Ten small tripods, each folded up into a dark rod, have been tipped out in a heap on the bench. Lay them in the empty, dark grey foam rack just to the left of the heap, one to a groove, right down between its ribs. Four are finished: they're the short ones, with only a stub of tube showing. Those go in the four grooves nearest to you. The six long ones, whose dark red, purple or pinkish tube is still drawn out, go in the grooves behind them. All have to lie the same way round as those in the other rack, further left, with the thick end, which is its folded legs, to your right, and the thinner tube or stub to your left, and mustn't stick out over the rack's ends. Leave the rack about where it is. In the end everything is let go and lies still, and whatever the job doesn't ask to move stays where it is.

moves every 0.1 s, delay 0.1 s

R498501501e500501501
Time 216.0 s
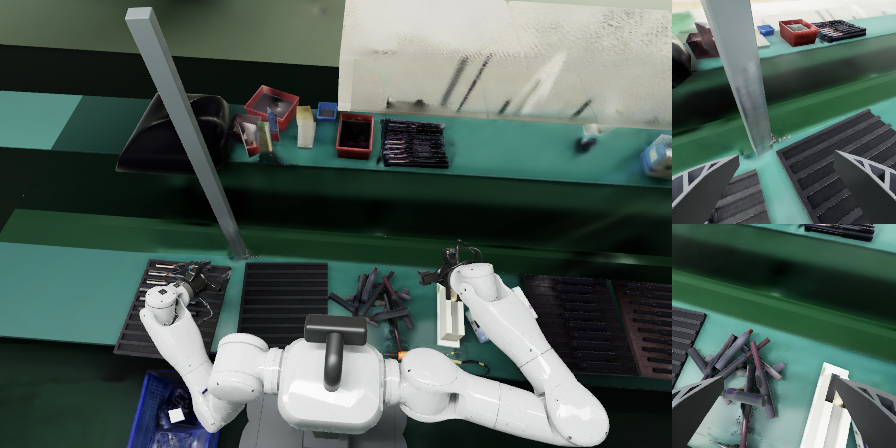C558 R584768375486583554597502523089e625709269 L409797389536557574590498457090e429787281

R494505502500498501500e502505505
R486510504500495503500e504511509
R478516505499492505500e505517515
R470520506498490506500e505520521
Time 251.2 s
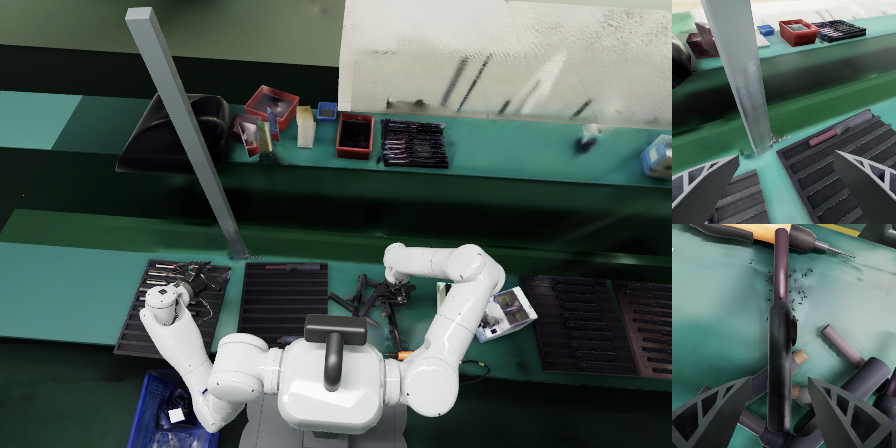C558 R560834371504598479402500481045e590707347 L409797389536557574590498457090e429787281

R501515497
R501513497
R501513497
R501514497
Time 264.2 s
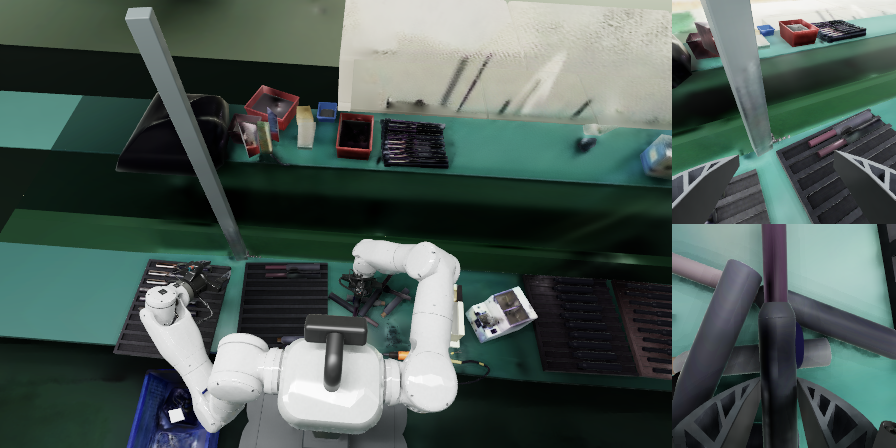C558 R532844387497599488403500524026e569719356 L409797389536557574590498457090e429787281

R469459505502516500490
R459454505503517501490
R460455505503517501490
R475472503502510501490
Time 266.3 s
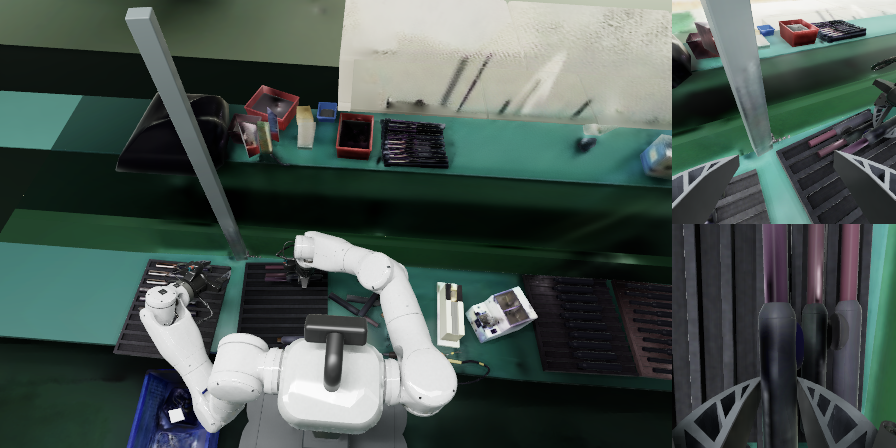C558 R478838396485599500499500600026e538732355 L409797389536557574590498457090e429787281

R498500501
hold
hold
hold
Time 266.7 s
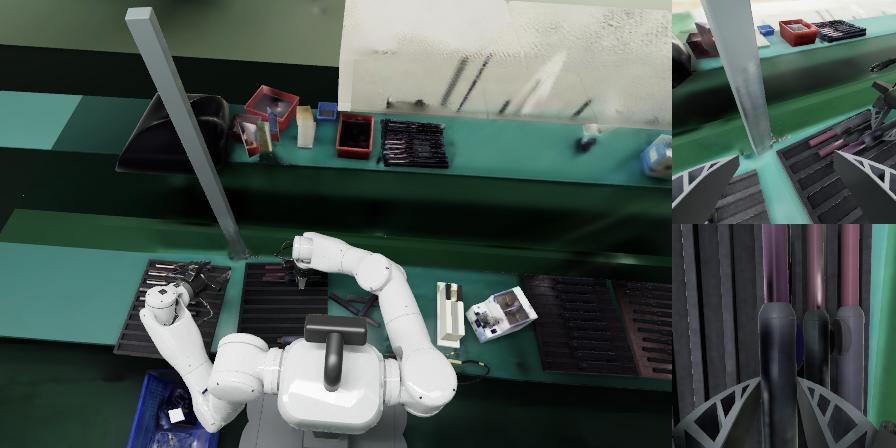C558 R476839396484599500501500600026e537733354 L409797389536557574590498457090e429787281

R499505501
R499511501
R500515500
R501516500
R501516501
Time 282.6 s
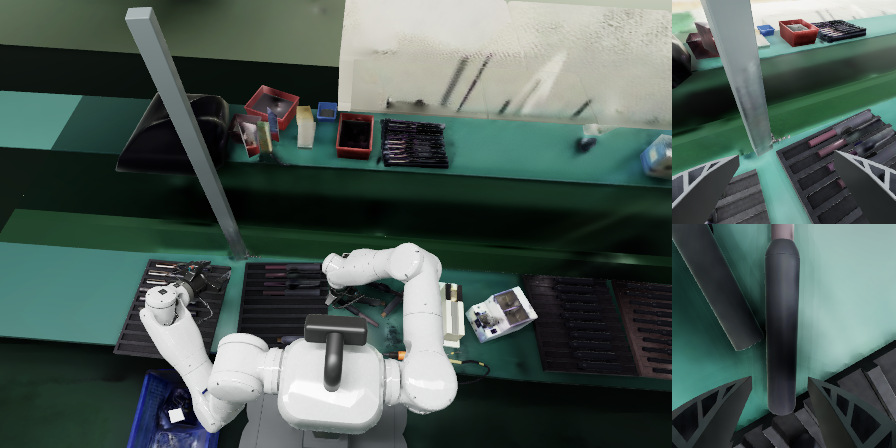C558 R509848383500600500445500416045e558724358 L409797389536557574590498457090e429787281

R500511499
R500509499e491503500
R499508500e490502499
R500506500500499499460
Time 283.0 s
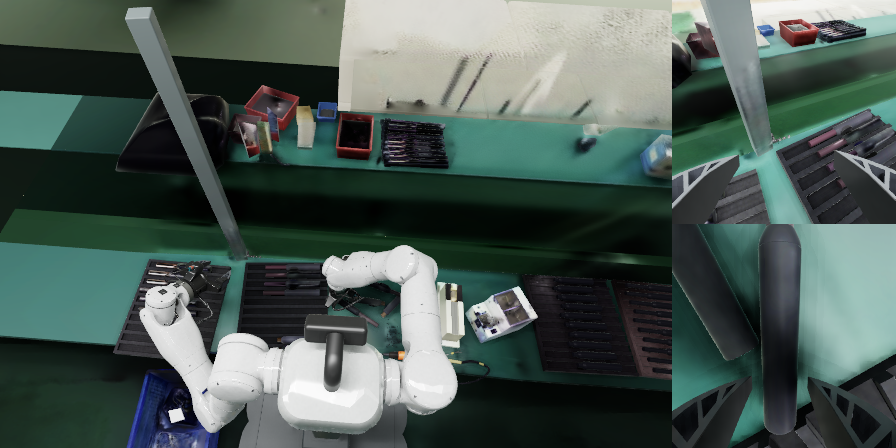C558 R509852383500600500445500417045e556726358 L409797389536557574590498457090e429787281

R500503500499499499460
R500501499499500500468
R501501500500500500475
R500501500500500500475
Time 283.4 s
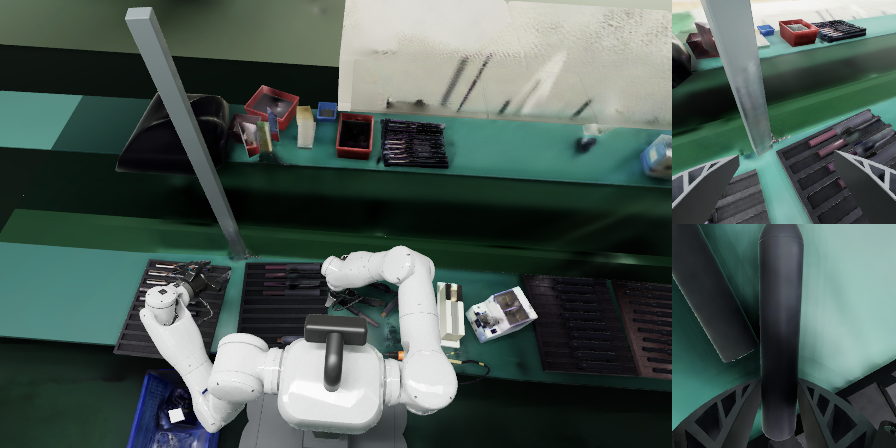C558 R509853383500600500445500416026e555726358 L409797389536557574590498457090e429787281

R500500500500500500475
R500491500
R500482500
R500468501
R499459501
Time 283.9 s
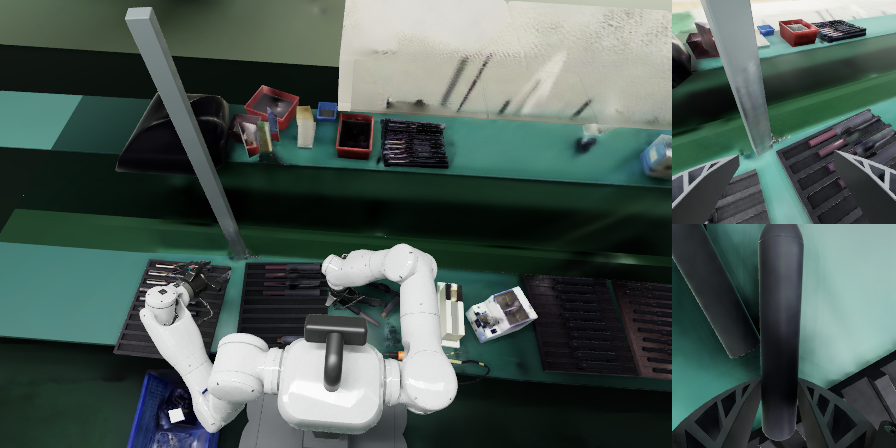C558 R510847382501600499445500416026e557723358 L409797389536557574590498457090e429787281

R498472502501522500490
R498490501501544500490
R498500496499551501490
R498500498499551501490
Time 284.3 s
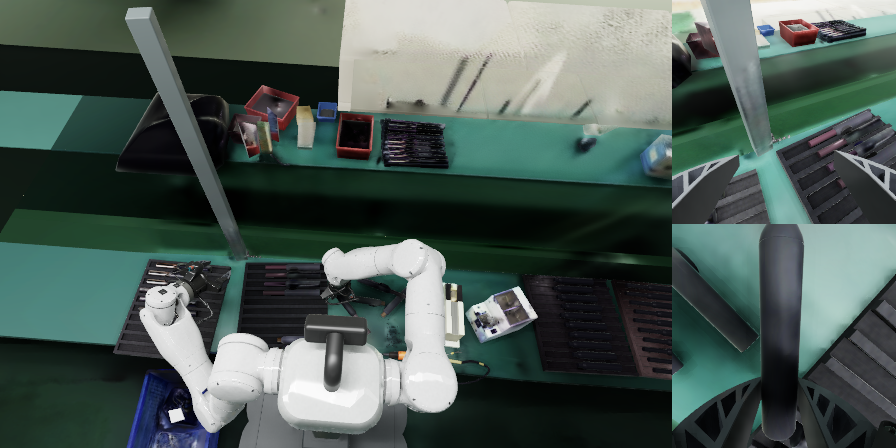C558 R510840383501600500416501445026e560718358 L409797389536557574590498457090e429787281

R498499500500551501490
R498499500500551501490
R498499499499551501490
R498499499499551501490
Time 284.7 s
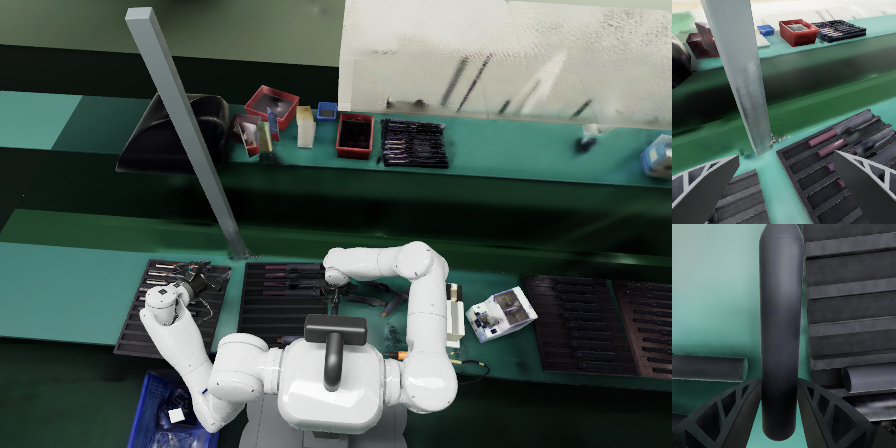C558 R510840383501600500402501519026e563722357 L409797389536557574590498457090e429787281

R497499500500551501490
R497499499500551501490
R497499499500551501490
R497499500500551501490
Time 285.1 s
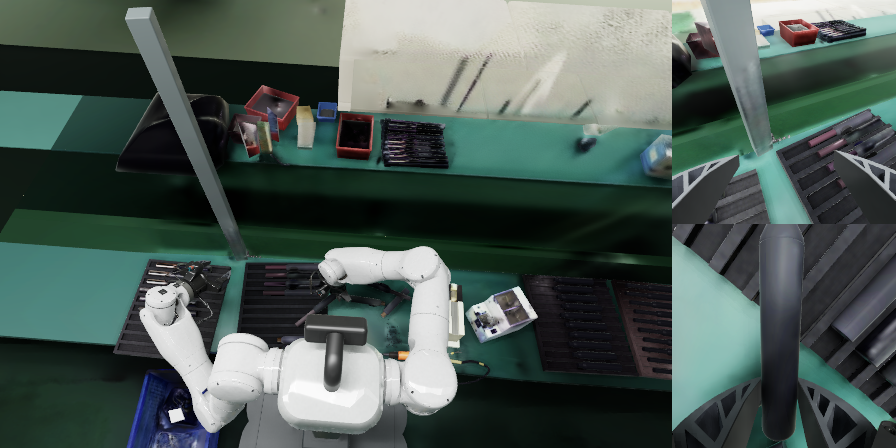C558 R510840383501600500442500582026e567729356 L409797389536557574590498457090e429787281

R497499500500551501490
R497499500500552502490
R497499500499530502490
R501499503500512500490
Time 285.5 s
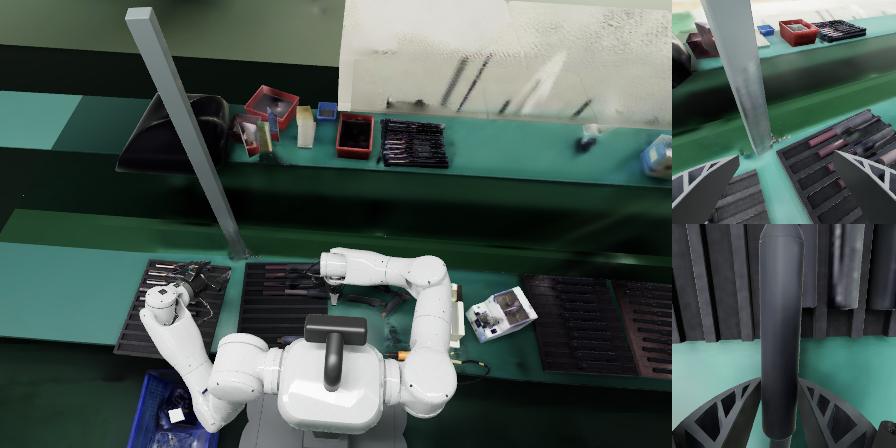C558 R509840382500600500506500600026e571738354 L409797389536557574590498457090e429787281

R499499502
hold
hold
hold
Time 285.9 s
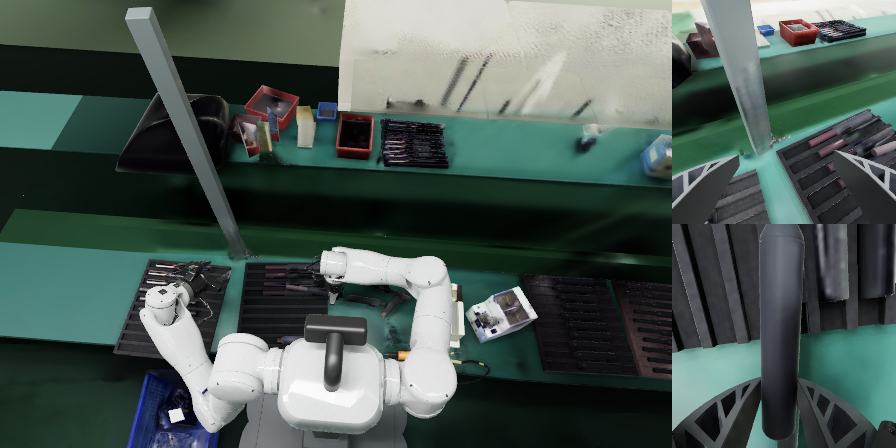C558 R509840383499600500512500599026e569737355 L409797389536557574590498457090e429787281

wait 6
R494500498500498500490e494497502
R479500493499495500490e478490505
R463500487498492500490e459482508
R456499487499490500490e447476506
R460499492502490499490e444473502
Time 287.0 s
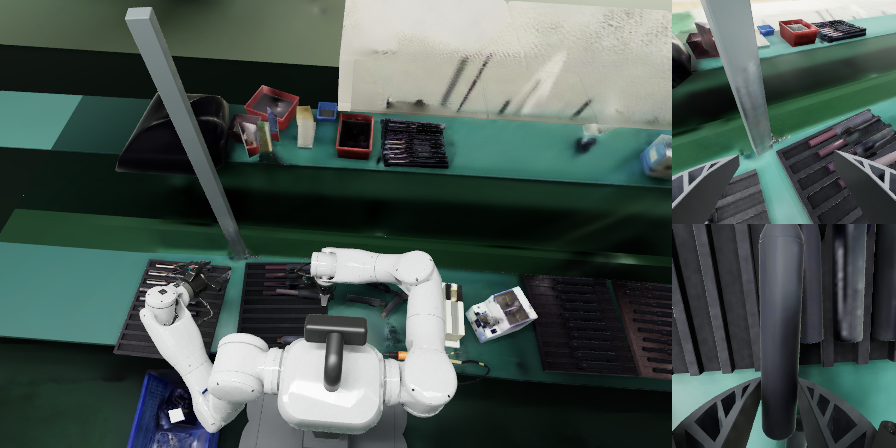C558 R498839379498600497506503600026e561733356 L409797389536557574590498457090e429787281

R470499498504492498490e451476498
R483499501503495498490e467485496
R494500502502498498490e486494498
hold
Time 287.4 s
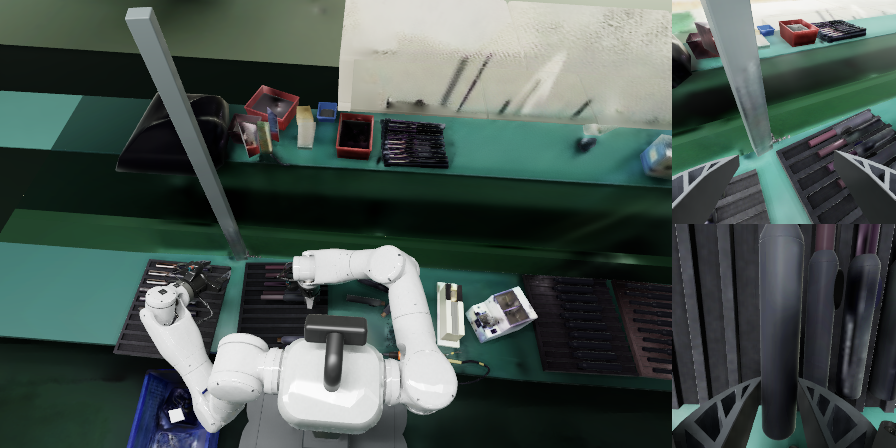C558 R487838378499600500497500600026e545725357 L409797389536557574590498457090e429787281

hold
hold
hold
R501507500
R501513500
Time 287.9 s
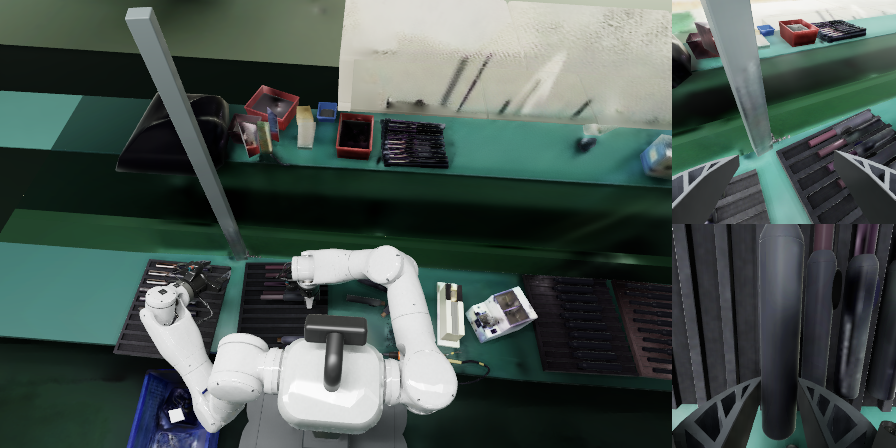C558 R487839378500600500497500600026e544726357 L409797389536557574590498457090e429787281

R502515499
R501511500
R500511500e492502498
R500513500e491504497
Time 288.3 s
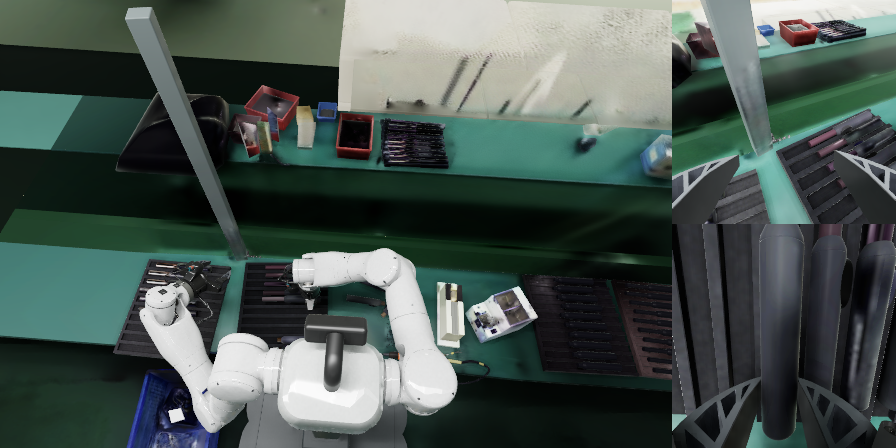C558 R487844378500600500497500600026e542729356 L409797389536557574590498457090e429787281

R501513501
R501511501
R500508499
R500504499499500500514
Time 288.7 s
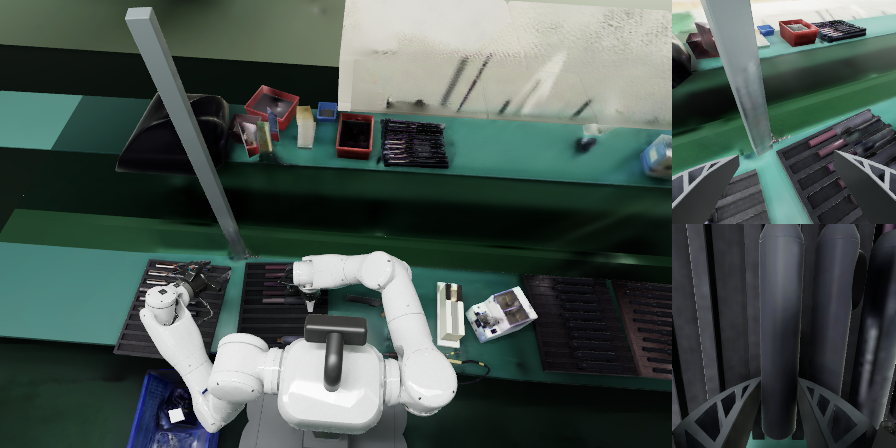C558 R488848379500600500497500600026e540730355 L409797389536557574590498457090e429787281

R499501499499499500509
R500500500500499500507
hold
hold
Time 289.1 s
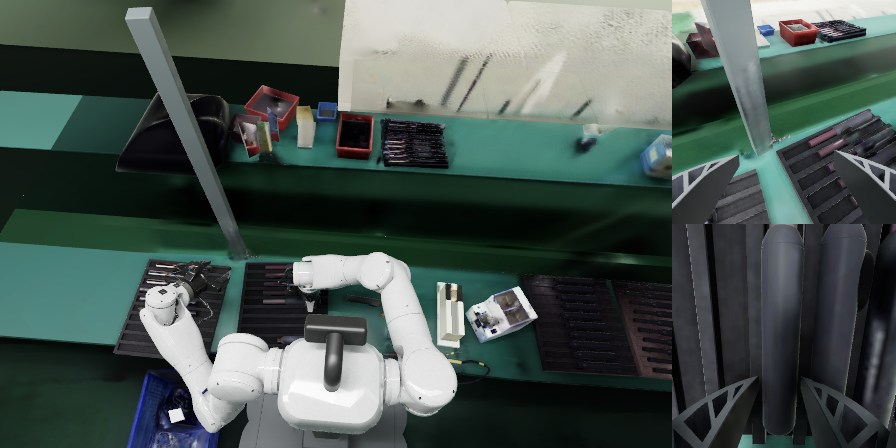C558 R488849378500600500496500600034e540731355 L409797389536557574590498457090e429787281

hold
R501487501
R500474501
R513462502500505502511
R528458502500510503511
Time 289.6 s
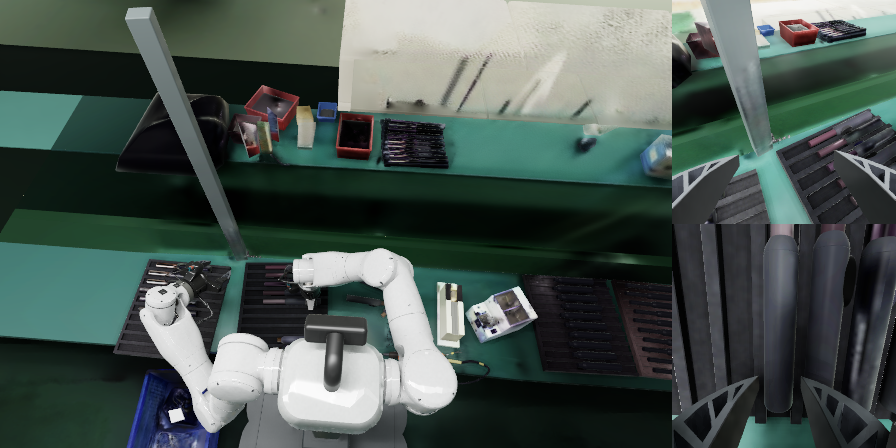C558 R489842378500600500497500600036e542726356 L409797389536557574590498457090e429787281

R522474503500507501507e524472504
R505491500e502486500
R500500498
hold
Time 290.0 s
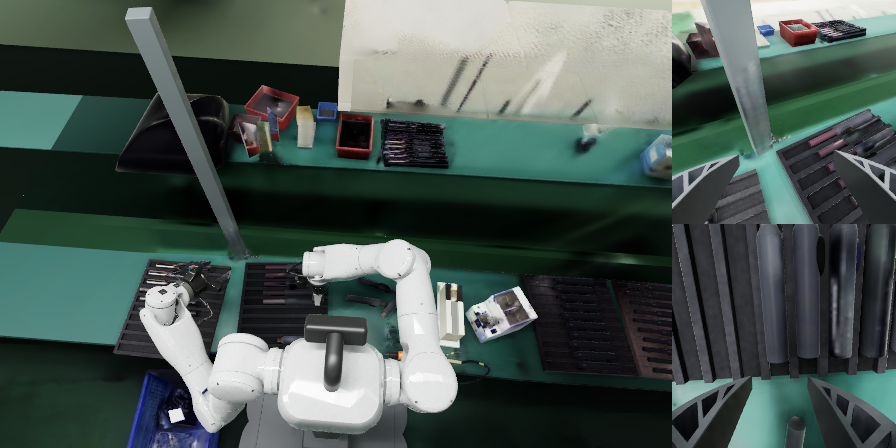C558 R495834379499600500505500600045e552717357 L409797389536557574590498457090e429787281

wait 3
R514502505e509497501
R549505516502502500500e530490501
R589507521502505499500e554483499
R608507513500506500500e566480493
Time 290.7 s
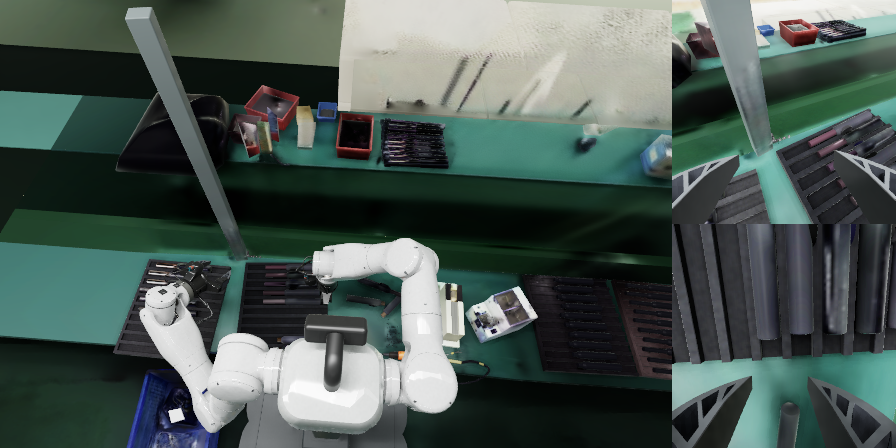C558 R507835382498600502505499600045e558715357 L409797389536557574590498457090e429787281

R596506497498507502500e562482488
R564504489498505502500e543489489
R527502493e519496494
R505500498
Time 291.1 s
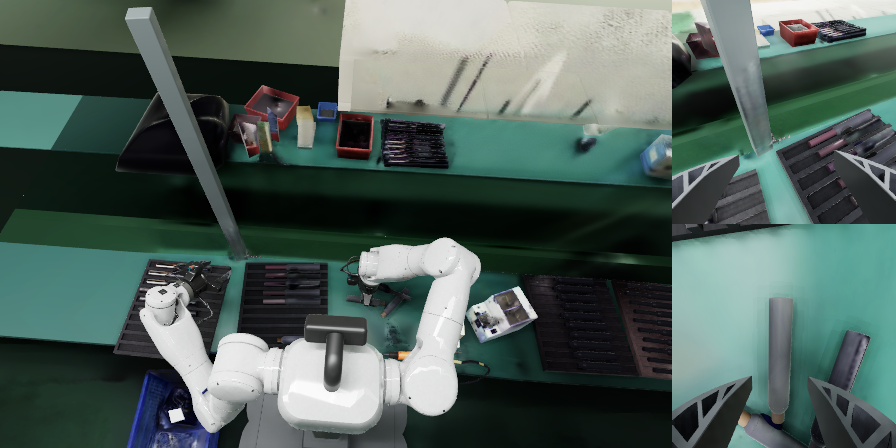C558 R539837381496600500512500599045e578709353 L409797389536557574590498457090e429787281

hold
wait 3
R499505501500501499500
R498511501
R498516499500501498500
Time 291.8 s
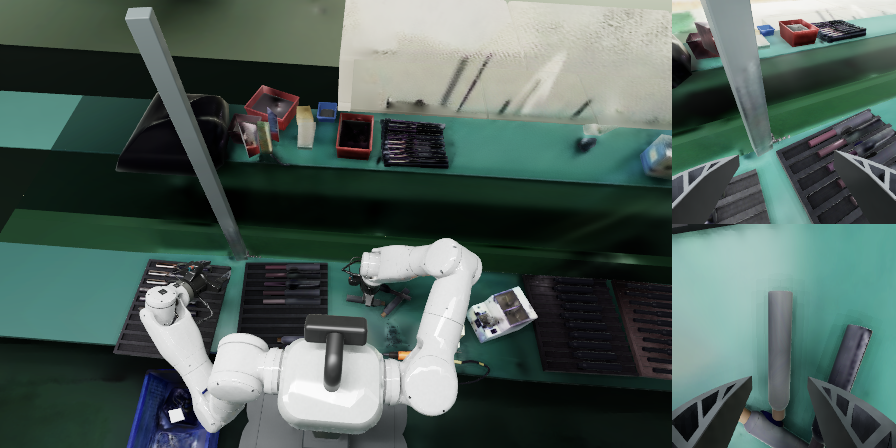C558 R539839381497600501513500599045e578710353 L409797389536557574590498457090e429787281

R498516499500501497500
R498515499
R498515500
R499515500
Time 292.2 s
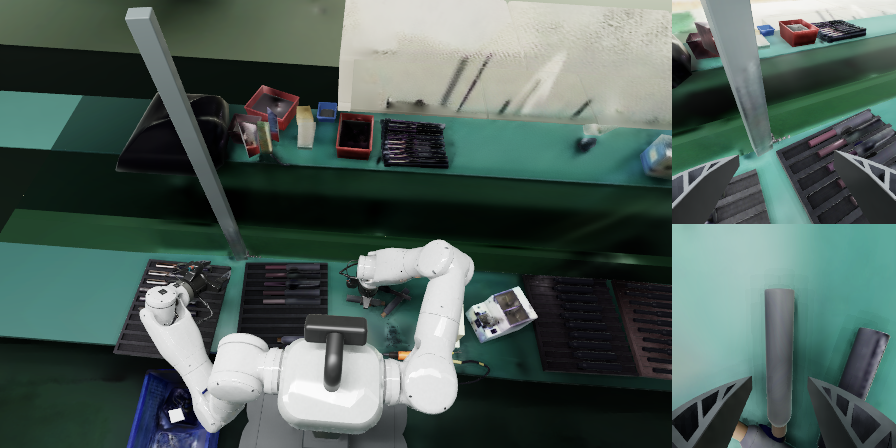C558 R539845381499600501514500599045e575715355 L409797389536557574590498457090e429787281

R499516499
R500516499
R501511499
R501509500
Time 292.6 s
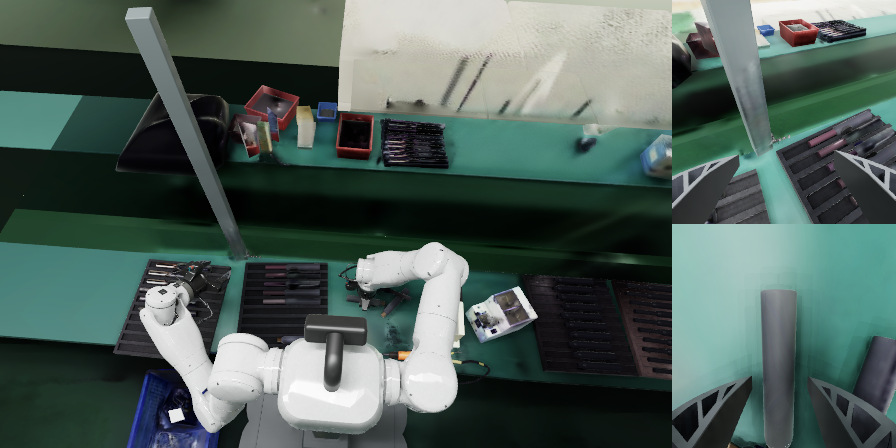C558 R539850381499600500514500599045e574719355 L409797389536557574590498457090e429787281

R501509500
R501507498499500499460
R501503499499500499460
R500501499500500500468
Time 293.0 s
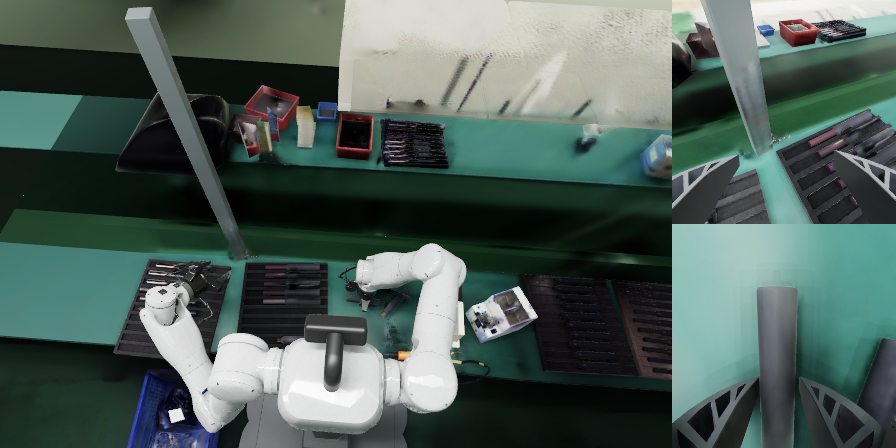C558 R539852381500600500514500599029e573721356 L409797389536557574590498457090e429787281

R501501499500500500475
R501501499500500500475
R501501499500500500475
R501492499
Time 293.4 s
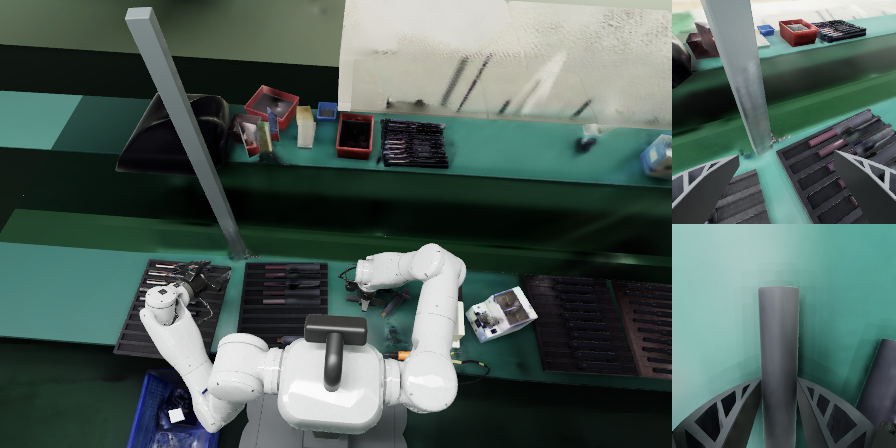C558 R539852381500600500514500599026e573720356 L409797389536557574590498457090e429787281

R501483499
R487468495500493500490
R472459487500484500490
R463455484500480500490
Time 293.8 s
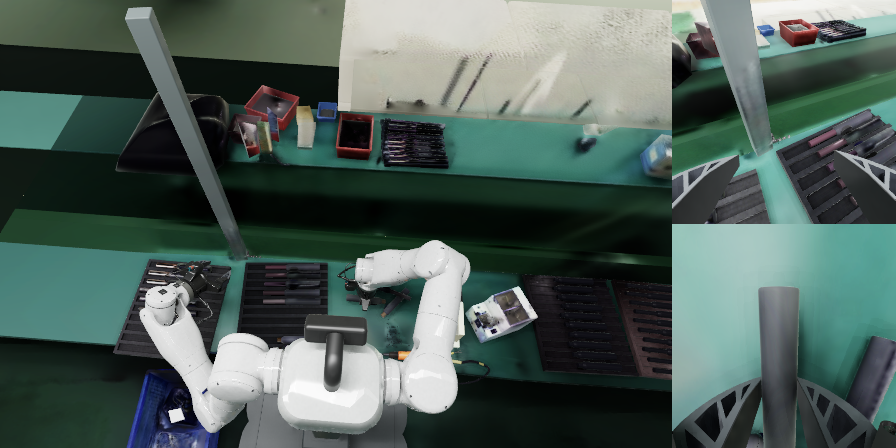C558 R534841378500600500504500600026e572712355 L409797389536557574590498457090e429787281

R465455484500480500490
R479473491501466500490
R491490498501452501490
R503500498500449499490
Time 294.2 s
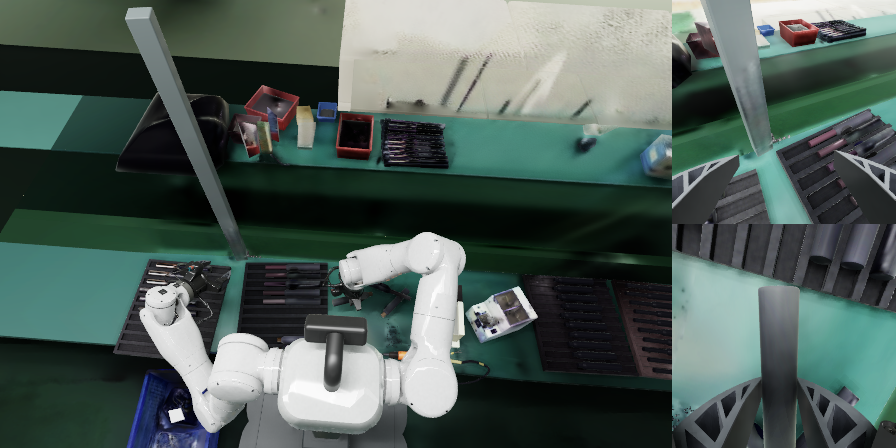C558 R524830374499600500456499590026e564700354 L409797389536557574590498457090e429787281

R504499501500449499490
R503499500501449498490
R503499501501449499490
R501500500500449499490
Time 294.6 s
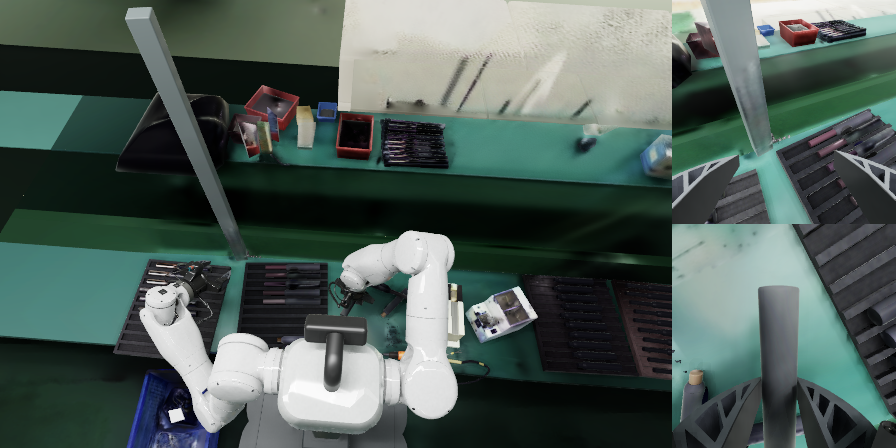C558 R525830374499600500410499543026e557696353 L409797389536557574590498457090e429787281

R502500501501449499490
R501499501501449500490
R502499500500450499490
R502499500500450499490
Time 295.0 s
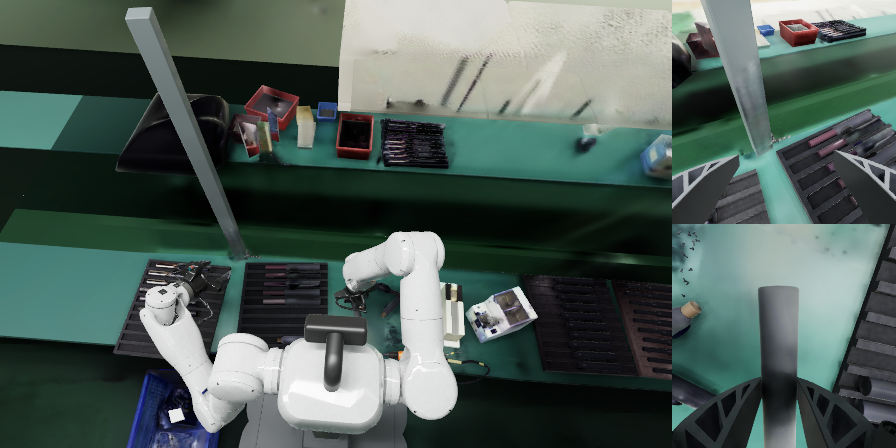C558 R525831374499600500405499468026e551693352 L409797389536557574590498457090e429787281

R501499501500449500490
R502499501500471499490
R501499501500494499490
hold
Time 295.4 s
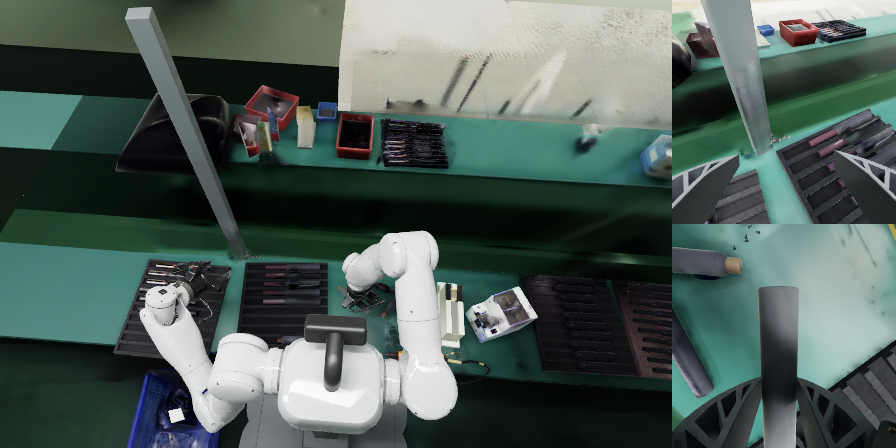C558 R525831374500600499435500424026e547692351 L409797389536557574590498457090e429787281

hold
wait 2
R494502497500497500490e499502501
R481509485497489499490e495511504
R462518470494480498490e491524508
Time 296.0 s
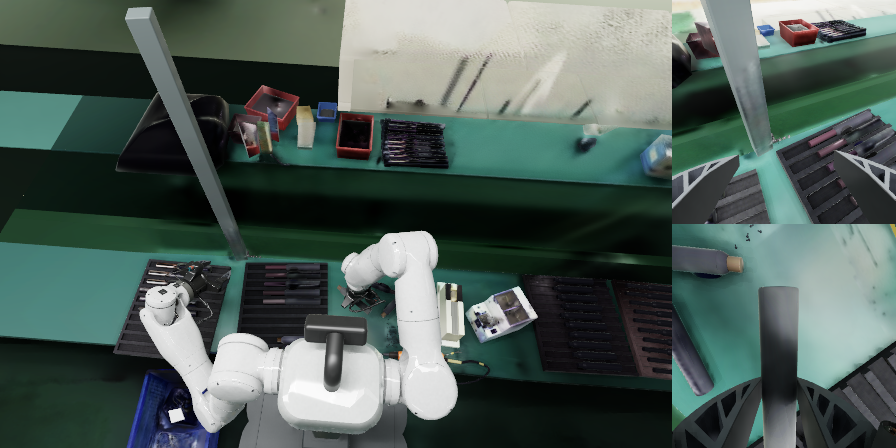C558 R524831373501600499438500421026e546694351 L409797389536557574590498457090e429787281

R444521460494473499490e487534509
R431519457496470501490e484539508
R425514459498470502490e483542506
R424507464501474504490e484542503
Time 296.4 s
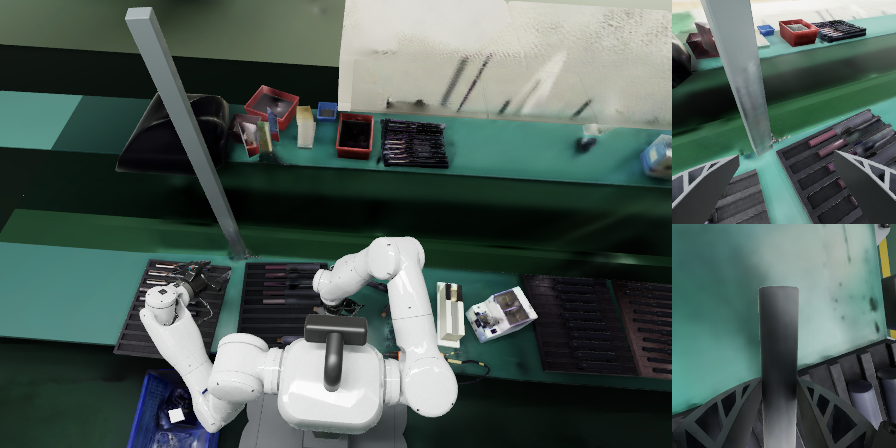C558 R503839360506600494472496404026e542706354 L409797389536557574590498457090e429787281

R429500472503479506490e486537501
R442496479503485506490e489529499
R463496487502492504490e493518499
R483498494500497502490e497508499
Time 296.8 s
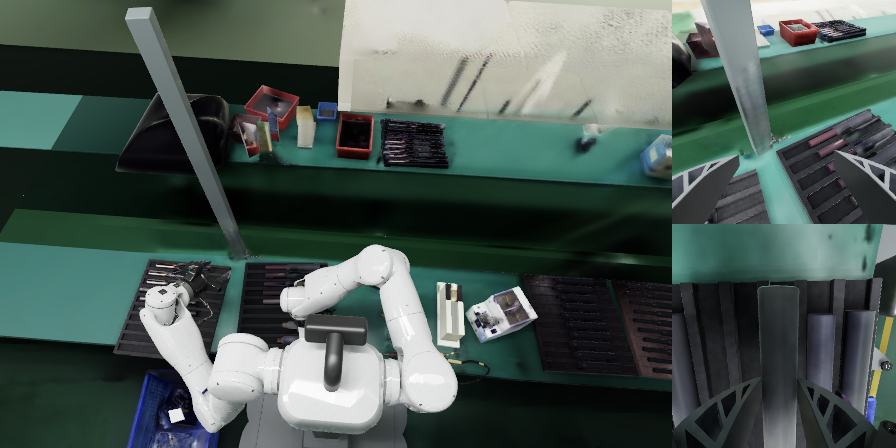C558 R478839352502600500500500400026e537719355 L409797389536557574590498457090e429787281

R495500499
hold
R499500498
R499500498
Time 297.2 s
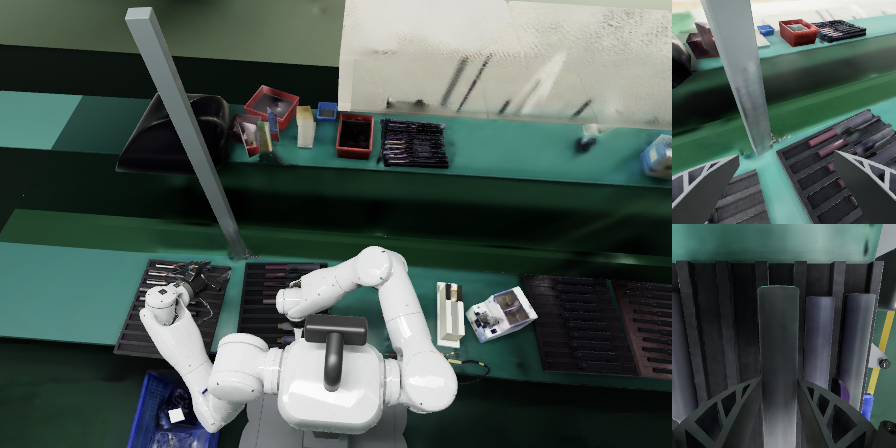C558 R476839351501600500501500400026e536721355 L409797389536557574590498457090e429787281

R499500498
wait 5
R500506500
R499512500
R500516500
